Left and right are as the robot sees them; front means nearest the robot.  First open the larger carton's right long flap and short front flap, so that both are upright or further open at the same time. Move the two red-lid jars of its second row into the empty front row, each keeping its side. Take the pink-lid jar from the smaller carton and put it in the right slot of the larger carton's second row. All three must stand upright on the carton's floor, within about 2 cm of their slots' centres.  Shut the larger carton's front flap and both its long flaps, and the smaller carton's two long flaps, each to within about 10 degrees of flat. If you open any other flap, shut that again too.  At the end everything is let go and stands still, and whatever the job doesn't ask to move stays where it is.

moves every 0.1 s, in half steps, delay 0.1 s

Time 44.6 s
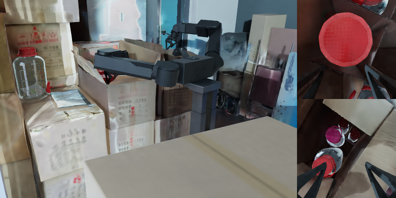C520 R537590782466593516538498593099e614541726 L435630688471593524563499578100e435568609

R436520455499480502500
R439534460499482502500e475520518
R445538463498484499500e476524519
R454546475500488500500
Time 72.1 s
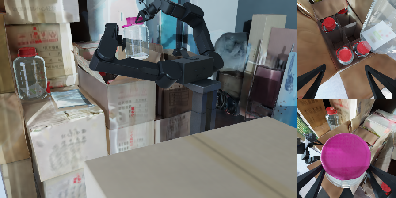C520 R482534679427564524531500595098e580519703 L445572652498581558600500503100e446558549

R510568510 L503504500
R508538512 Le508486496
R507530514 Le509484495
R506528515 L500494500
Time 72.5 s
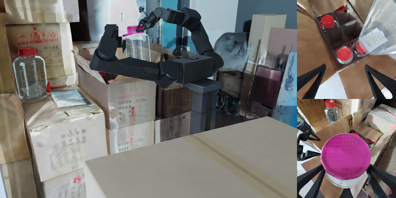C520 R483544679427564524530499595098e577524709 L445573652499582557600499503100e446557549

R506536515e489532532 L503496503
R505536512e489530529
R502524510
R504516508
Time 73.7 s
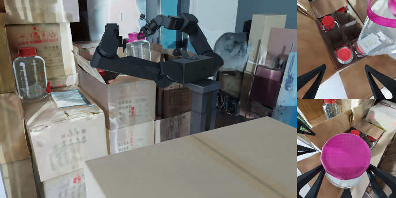C520 R484555679427565524530499595097e574529714 L445573652499582557600500502100e448555548

R500500510
R500500510
R501500511
R501498508
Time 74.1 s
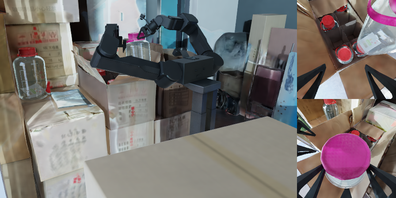C520 R484555680427564524530499595097e574530714 L445573652499582557600500502100e448555548

R502498504
hold
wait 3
R489518507
R478536511
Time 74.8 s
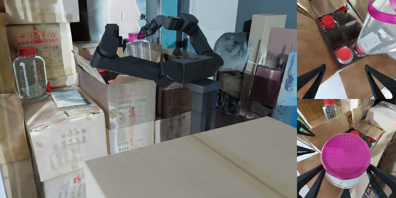C520 R484555681426562524530499595097e574531716 L445573652499582557600500502100e448555548

R484552507
R494558498
R511548483501498493490
R522538479502498491490
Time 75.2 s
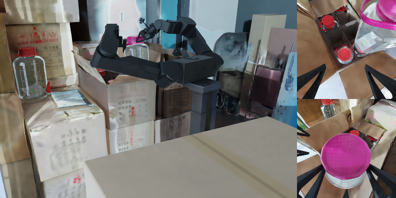C520 R483563683426563525533501595097e571535718 L445573652499582557600500502100e448555548

R530530476502496491490
R534530474499496492490
R527528480499494492514
R514526486500494490500
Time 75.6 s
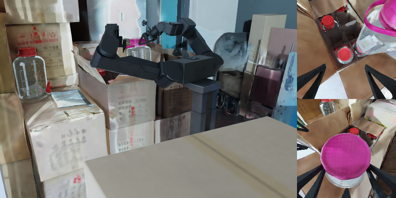C520 R487564681426562525532501595098e571536719 L445573652499582557600500502100e448555548

R506524492499498489500
R505524494499498489500
R504530495499500489500
R504538495499500486500
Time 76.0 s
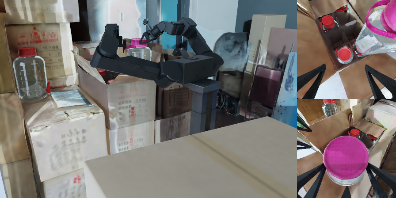C520 R488563680425561524531501595099e572536719 L445573652499582557600500502100e448555548

R504536495500498487500
R503528497500498490500
R501522498501500493500
R524498494498502490500
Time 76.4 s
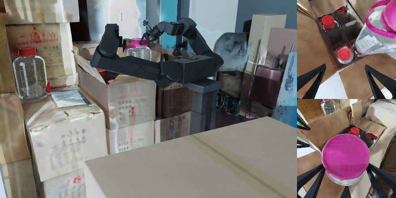C520 R488564681426563524531501595100e573535719 L445573652499582557600500502100e448555548

R546474486496502489500
R536454488
R538448511502508501491
R547456531497514495491
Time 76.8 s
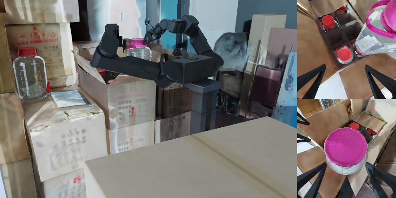C520 R495563679434571523533500594095e578530716 L445573652499582557600500502100e448554548

R542450537498514499500
R534456549497516497489 L528492500497498500500
R532466558495518493488 L556482502496496499500
R531462562495520496494e559488494 L577478504495502503500
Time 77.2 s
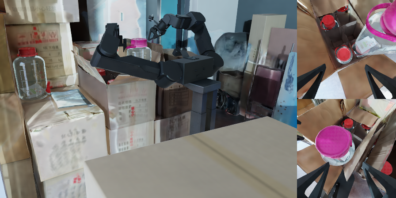C520 R504557687441575529542499591078e589527715 L449571652499583556600497506100e449552549

R522466568496516499487e553498502 L578478503495502506500
R511470571500510500487 L577476501496500505500
R513472575497510497494 L577476501495502503500
R500476578499506502487 L575478510493500505500
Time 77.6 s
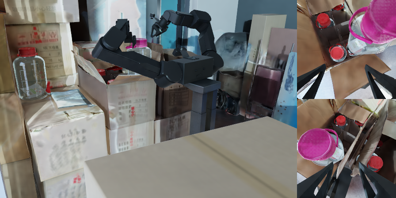C520 R507554699448580530548499588064e597527716 L463567653498585552600497508100e452544553

R486482579499500504487 L573480519493498505500
R483492574496498502494 L572482520495500506500
R477504577496498502488e510518516 L563490531495500503500e503466559
R475504578499494502488e507514514 L558494543495498503500e496472577
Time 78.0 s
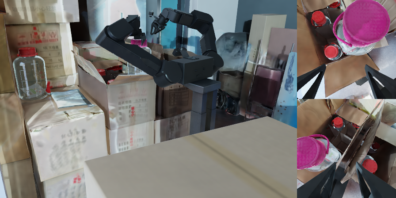C520 R503553712445579528543498590045e601530719 L476562657495587549599499513100e456534562

R480504574496494499494 L558506553492500501500
R476504579494496501488 L534502531
R474508585497496500487 L511494509e482514524
R475506580499496502494 L494492501504498495500e470530511
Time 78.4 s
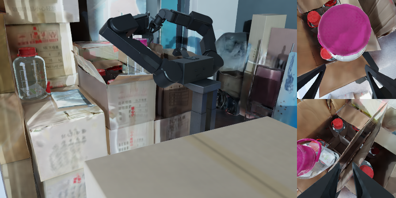C520 R498555724445581522535498594025e600533721 L484564664492590544599503513100e457529573

R476504582497496503488e490512510 L497500503504502493500
R476504582496496502488e485508506 L496496499
R482504576496498499494 L495494496
R485502550 L496496499e481520507
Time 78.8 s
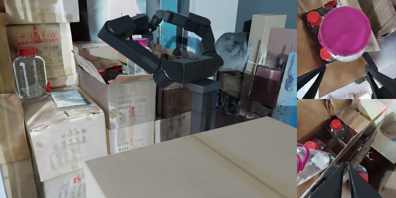C520 R494556738444581517528499596012e597535724 L484564664494589545599501512100e454532574

R485504540499500502488 Le481518513
R483502533502496501488 L500506503
R482504537500498500500 L498502499
R486504533e481496498
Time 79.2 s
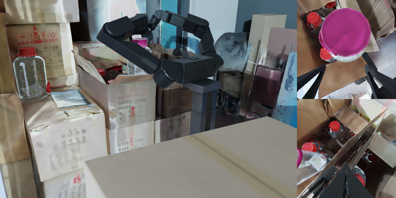C520 R492557744443581515526501597000e595537725 L484564664495589545599500512100e452533575

R487502525502500501500e484492494
R492500519501498498500
R491488514
R490492515 Le490510510
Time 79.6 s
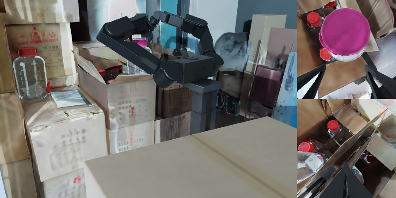C520 R490558748444581515525500597000e592537725 L484563664495589545599499512100e452534575

R490496512500498500500 Le491510511
R491500514
R491504511
R496504505
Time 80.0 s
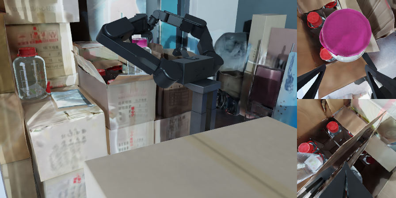C520 R489557750444581514525500597000e591537725 L484563664495589545599499512100e451535576

R494502501
R496502499
R496502499
R496502499
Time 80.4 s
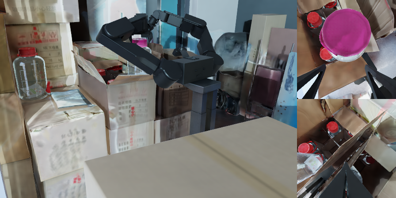C520 R489557750444581514525500597000e591537725 L484563664495589545599499512100e451535576

R497502500
hold
hold
hold
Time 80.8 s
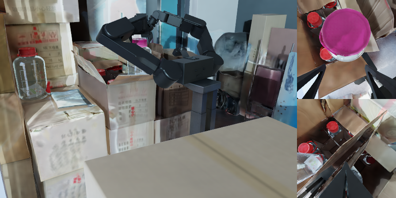C520 R489558750444581514524500597000e590538725 L484563664495589545599499512100e451535577

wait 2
R482522490 L500502518
R467546480 L498504537500498500500
R466554475 L497504539
R491566482502494494500 L498502550497496500500
R513570500 L491504558498494499500
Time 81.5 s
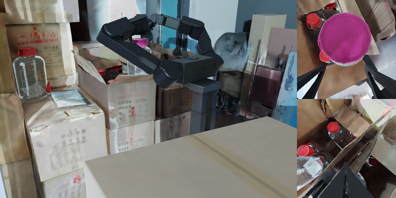C520 R483565748442581514524501597000e588540727 L483564670494589546599500512100e451534581

R519554502 L496506543
R546530525500506497500 L494502523
R562506535502510501500 L493496518
R560502534502510501500 L493498518
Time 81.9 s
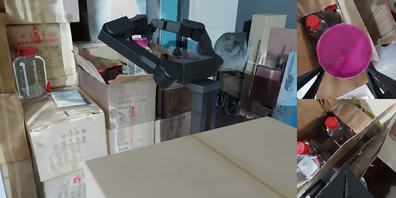C520 R488572750443581514525501597000e592543729 L483565675494589546599499514100e451533586

R563514537503512500500 L496502520
R564522535504514498500 L496502520
R564524529503514497500 L495502519
R562532528501516498500 L495500519
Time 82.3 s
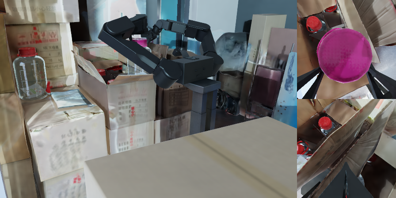C520 R499575758444580520535501594000e601545730 L483565677494589546599499514100e451533587

R558540524503518500500 L495502519
R555538522501516498500 L496502520
R552546519501516498500 L496502515
R546554520503518500500 L497500510
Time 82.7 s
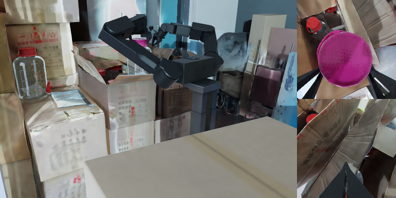C520 R508581764446579529548501588000e609548731 L482565678494589546599499514100e451533589

R544560513500514497500 L497502510
R538572511498510496500 L497502510
R530576507500508497500 L496502507
R524556502e513510503 L497502503
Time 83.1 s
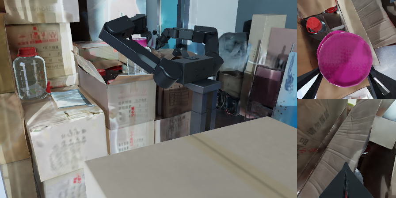C520 R513592767448578534556501583000e613552733 L482565679494589545599499514100e452532589

R520554498e512510502 L499502502500500500460
R516554500 L499502502500500500460
R536518494 L500502500500500500460
R559490492 L500502500500500500460
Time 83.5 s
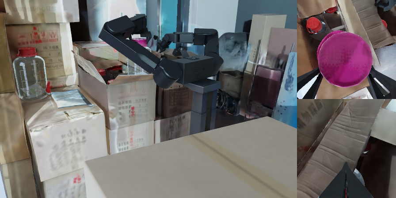C520 R516600767450580534556500583000e616554733 L482565679494589545599499514099e452532589

R562456494 L500502500499500502460
R564444501505500504500 L500494500
R567454504505498504500 L501486498
R569464511 L500478497503500500490
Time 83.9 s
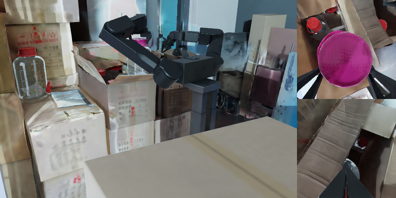C520 R528593767450580533555501583000e626555730 L482565680494589545599499514099e452532590

R572474520501498506500 L501466496e504496493
R572484526501496506500 L501450493507498501490
R576490534501502506500 L503438497512498502490
R576488543502504507500 L504424498514500501490
